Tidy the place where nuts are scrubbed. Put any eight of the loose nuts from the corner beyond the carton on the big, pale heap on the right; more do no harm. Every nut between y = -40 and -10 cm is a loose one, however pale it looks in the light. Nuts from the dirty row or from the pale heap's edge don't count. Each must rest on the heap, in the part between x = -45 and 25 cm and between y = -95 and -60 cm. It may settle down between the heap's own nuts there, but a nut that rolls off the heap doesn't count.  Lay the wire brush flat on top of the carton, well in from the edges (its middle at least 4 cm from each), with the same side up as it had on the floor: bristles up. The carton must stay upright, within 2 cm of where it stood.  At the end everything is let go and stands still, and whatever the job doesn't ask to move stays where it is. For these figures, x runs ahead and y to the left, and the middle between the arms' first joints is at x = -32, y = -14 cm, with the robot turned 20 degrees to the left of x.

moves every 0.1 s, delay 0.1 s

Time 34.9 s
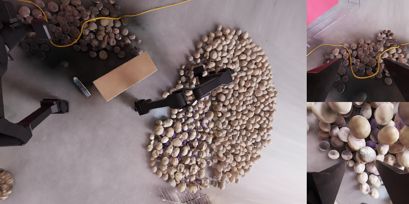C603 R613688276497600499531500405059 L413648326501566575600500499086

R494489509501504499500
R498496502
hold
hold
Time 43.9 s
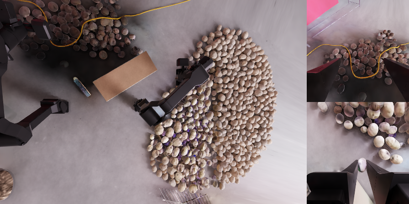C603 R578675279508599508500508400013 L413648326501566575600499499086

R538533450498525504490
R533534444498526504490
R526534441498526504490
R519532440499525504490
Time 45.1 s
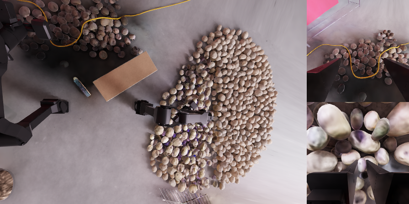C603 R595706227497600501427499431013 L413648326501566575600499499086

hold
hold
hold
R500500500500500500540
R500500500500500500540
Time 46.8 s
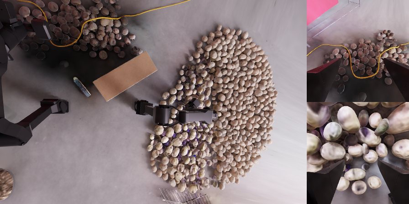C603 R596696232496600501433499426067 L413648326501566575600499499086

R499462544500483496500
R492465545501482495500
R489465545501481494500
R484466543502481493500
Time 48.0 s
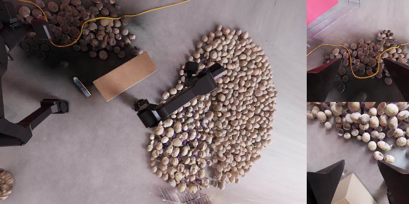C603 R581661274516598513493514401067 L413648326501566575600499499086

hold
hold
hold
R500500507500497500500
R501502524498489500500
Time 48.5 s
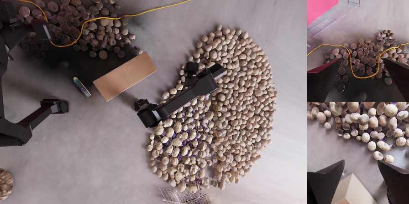C603 R581661274516598513493514401067 L413648326501566575600499499086

R500505547497477500500
R494509569496468501500
R484514583495461501500
R471520590495459500500
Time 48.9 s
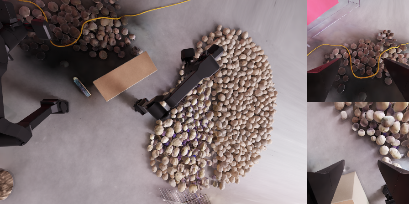C603 R579663294510599513527510404067 L413648326501566575600499499086

R459525587495460500500
R454525575496464500500
R457522557497471499500
R471515533498482499500
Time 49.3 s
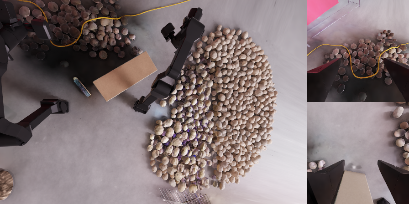C603 R563673326503599510572505431067 L413648326501566575600499499086

R488507513499493500500
R499501503
hold
hold
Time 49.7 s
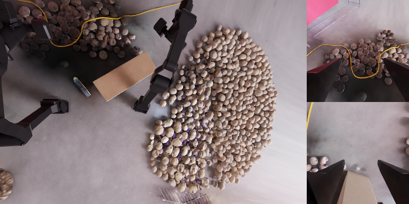C603 R558676332502600509579504439067 L413648326501566575600499499086

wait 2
R493502501500497500500
R472509505498488500500
R446518507496477500500
R425525504495468500500
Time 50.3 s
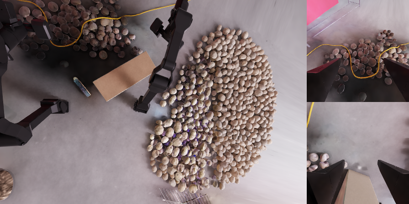C603 R551678333501600508585503448067 L413648326501566575600499499086

R412530495495462499500
R408531485495459499500
R414531476494460499500
R427527470495464499500
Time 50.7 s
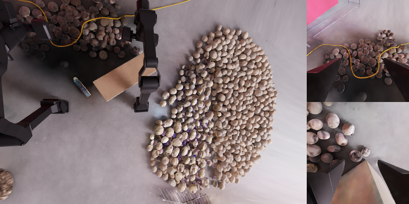C603 R516690329499600500600501498067 L413648326501566575600499499086

R445521472496471499500
R467513481498482499500
R487505492499493500500
R498501498
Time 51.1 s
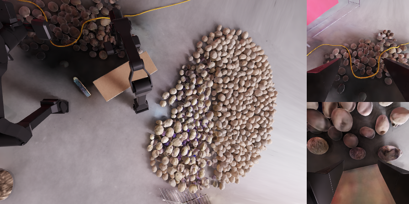C603 R498697319501600495595501532067 L413648326501566575600499499086

hold
hold
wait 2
R499509501
R497531501
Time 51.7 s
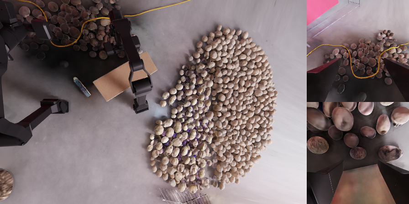C603 R498698319501600496595501533067 L413648326501566575600499499086

R496549498
R497543496
R498520498
R499504500
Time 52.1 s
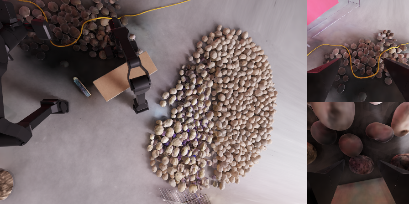C603 R496712319501600496594501533067 L413648326501566575600499499086

hold
hold
hold
R500500500500500500460
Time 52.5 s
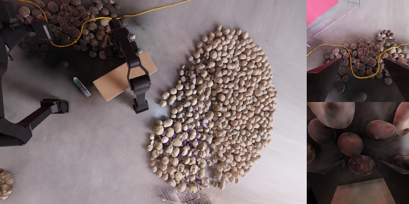C603 R496713318501600496595501533067 L413648326501566575600499499086

R500500500500500500460
R500500500500500500475
R500500500500500500487
R500500500500500500487
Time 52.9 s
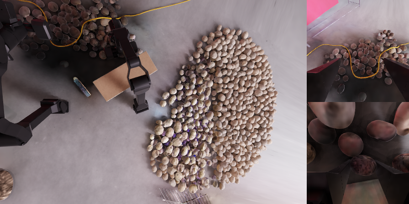C603 R496713318501600496595501533041 L413648326501566575600499499086

R500500500500500500487
R502487502
R504474503500501500490
R511458511501504500490
R519450516501508500490
R528449519502510500490
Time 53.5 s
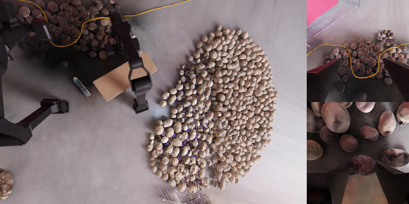C603 R499701321500600496596501529041 L413648326501566575600499499086

R534453516502511500490
R539457511504513501490
R542459505505513501490
R544460496507513501490
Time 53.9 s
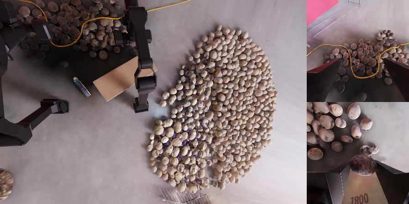C603 R513683327499600500599501513041 L413648326501566575600499499086

R544460490508514500490
R542461483510514500490
R542462479511514499490
R540463475512514499490
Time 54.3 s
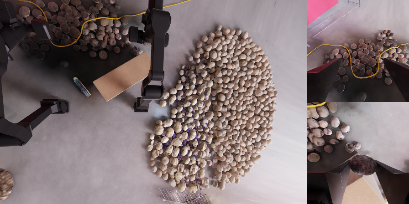C603 R530667323500599512600501493041 L413648326501566575600499499086

R539463473512514498490
R537464470513514497490
R535465469514515496490
R533467468514515496490
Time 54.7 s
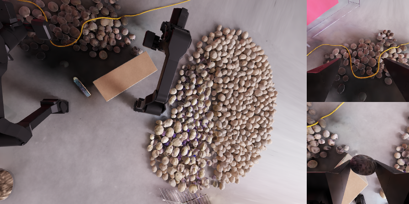C603 R546652312507596528596501474041 L413648326501566575600499499086

R531467469513515495490
R530468468513515494490
R528468468512516494490
R525473471510514494490
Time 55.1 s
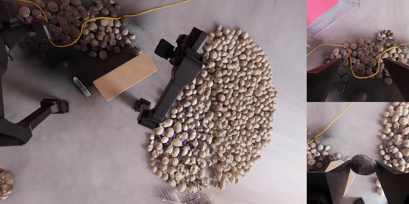C603 R558639300522588542589501454041 L413648326501566575600499499086

R521476476508512495490
R511487486505507497490
R503495496
hold
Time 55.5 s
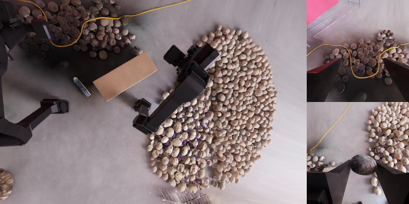C603 R565632292533582547581501442041 L413648326501566575600499499086

hold
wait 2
R504503500499501501490
R515511498498506503490
R529523495496513505490
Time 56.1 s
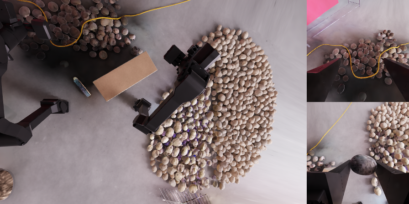C603 R566633292533583546580501440041 L413648326501566575600499499086

R543534490494520508490
R553545481493525511490
R558553470493529513490
R558561457494532515490
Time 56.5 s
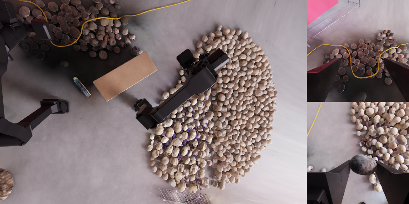C603 R584647286533590529560504420041 L413648326501566575600499499086

R553566444494534516490
R544569434495535517490
R533569428496535517490
R520566426498534516490
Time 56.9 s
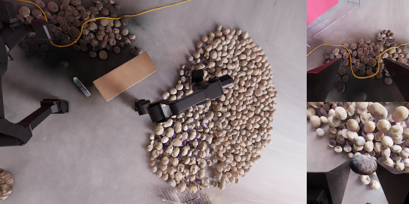C603 R603674263520598508515504401041 L413648326501566575600499499086

R507560430499532515490
R497553438499528514490
R492543450500523511490
R490532463501517508490
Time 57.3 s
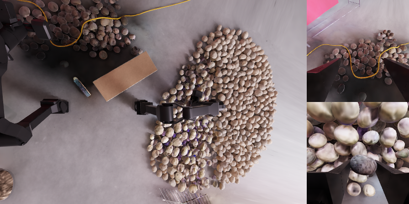C603 R606696237502600501472501404041 L413648326501566575600499499086

R493519479501510505490
R497508492500504502490
hold
hold
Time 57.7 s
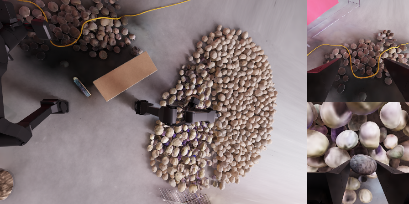C603 R603703229496600501460499408041 L413648326501566575600499499086

hold
hold
R500500500500500500518
R500500501500500500518
R500500500500500500514
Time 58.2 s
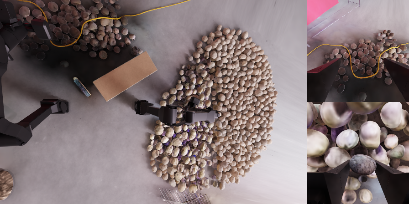C603 R603703229496600501460499408051 L413648326501566575600499499086

hold
hold
hold
R500488504500499500500
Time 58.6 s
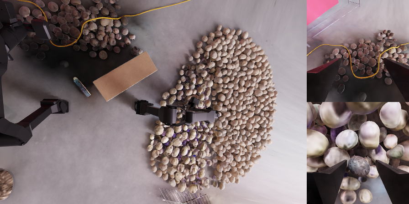C603 R603703229496600501460499408058 L413648326501566575600499499086

R501477508500497500500
R504465522500492499500
R504461532500489499500
R502460541500486498500
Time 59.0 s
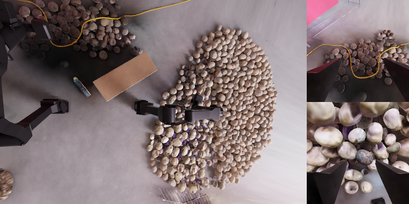C603 R604693235496600501467499406058 L413648326501566575600499499086

R499462542500485496500
R494465543501484495500
R490466544501484494500
R486467543502484492500
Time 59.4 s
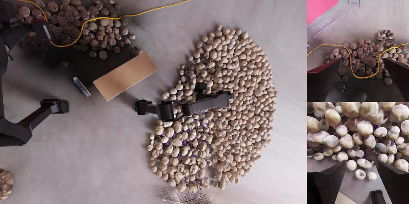C603 R603679252502600501487502401058 L413648326501566575600499499086

R484467542503484491500
R480468540504483490500
R478468539504484490500
R479472533504486492500
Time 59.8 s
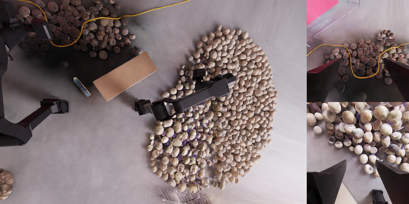C603 R596666269513599508510506401058 L413648326501566575600499499086

R480476528503487493500
R489486514502493496500
R496495505
hold
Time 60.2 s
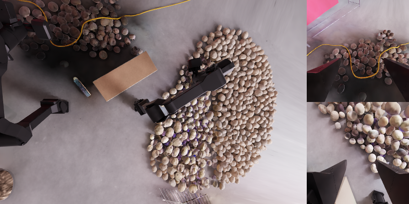C603 R590658278519597514525509404058 L413648326501566575600499499086

hold
hold
hold
R500500502499498500500
R498501509499493500500
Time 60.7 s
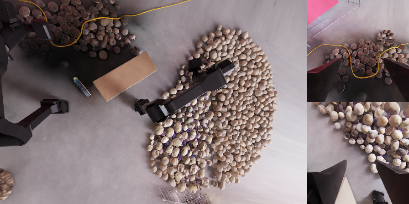C603 R590658278519597514525509404058 L413648326501566575600499499086

R495503519497485499500
R491505529496476499500
R488506537495470498500
R482507543495464498500
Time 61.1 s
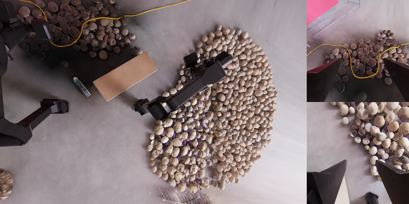C603 R587659286516598514548505412058 L413648326501566575600499499086

R476509548494460498500
R469510551494456497500
R463512553494454497500
R457513552494452497500
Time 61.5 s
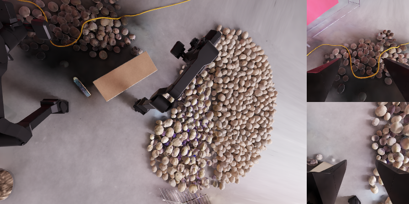C603 R577663305510598515588498452058 L413648326501566575600499499086

R452513550495452496500
R447514546495453496500
R446514540495454496500
R445514534496457497500
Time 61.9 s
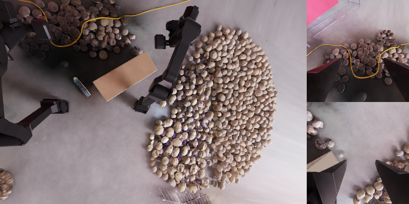C603 R557669324504599513598494517058 L413648326501566575600499499086

R448513528497461497500
R453512522498466497500
R460510516498472498500
R470507511499480498500
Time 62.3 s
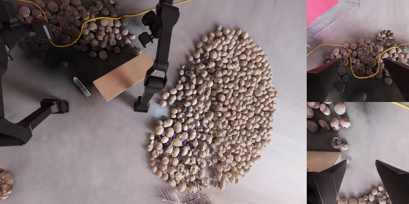C603 R537675334501599510576493564058 L413648326501566575600499499086

R482504506499488499500
R494502502500496499500
R499500501
hold
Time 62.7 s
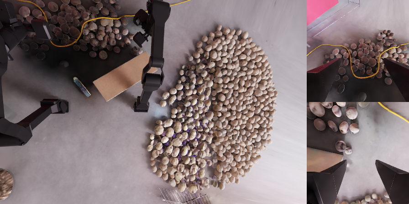C603 R531676336500600509566493575058 L413648326501566575600499499086

hold
hold
hold
R493505501499495500500
R475517504496483499500
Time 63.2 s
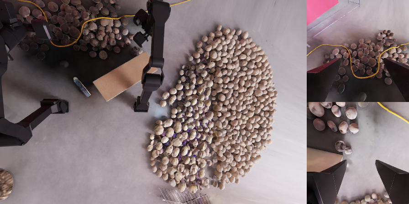C603 R531676336501600509566493575058 L413648326501566575600499499086

R452531505494469498500
R436542502492460498500
R434543496492458498500
R443538492493463498500
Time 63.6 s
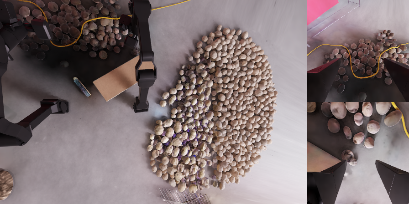C603 R512689337500600501528499596058 L413648326501566575600499499086

R462525492496475499500
R485511496498490500500
R498503499
hold
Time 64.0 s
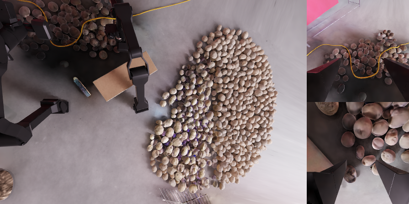C603 R500697334501600496499504600058 L413648326501566575600499499086

hold
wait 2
R499505500500498500487
R499511501500497500487
R499514500
